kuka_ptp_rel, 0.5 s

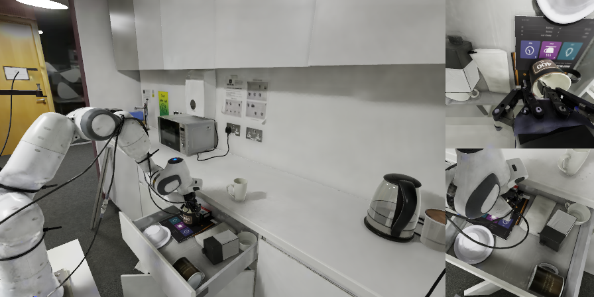R joints 14 35 -8 -118 11 170 -4, 659 49 -104, 30 -1 -95, -4 100 -2, 34. Camera 83 -775 578, 65 70 -30, 74 -67 2

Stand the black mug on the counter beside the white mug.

PTP_REL {A1 -0.35, A2 0.07, A3 0.32, A4 -0.09, A5 -0.20, A6 0.43, A7 -0.03}
GRIP(0.0)
